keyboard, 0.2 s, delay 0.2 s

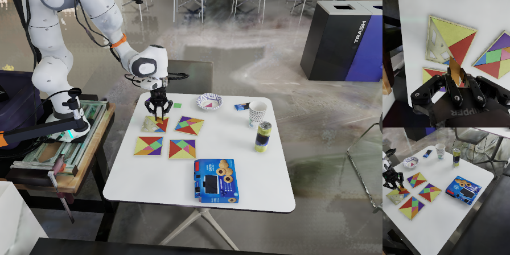R -159 846 1057, -4 97 -23, 99 7 14, 28. Camera 920, 0 65 76, 100 0 0

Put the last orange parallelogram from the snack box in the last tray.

> a8 f19 w7 e1 l1 x3
